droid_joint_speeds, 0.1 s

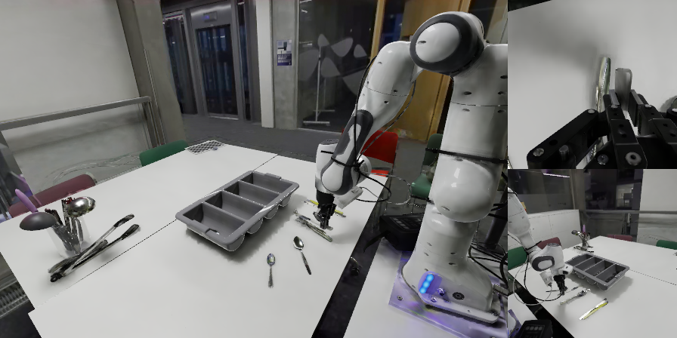R joints 0 2 -8 -164 4 166 0, 349 -55 73, -1 1 -100, 20 98 0, 15. Camera 74 717 689, 56 -71 -42, -80 -60 -6

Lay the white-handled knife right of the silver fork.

[0.21, -0.04, 0.20, -0.06, -0.11, 0.03, 0.44, 1.00]
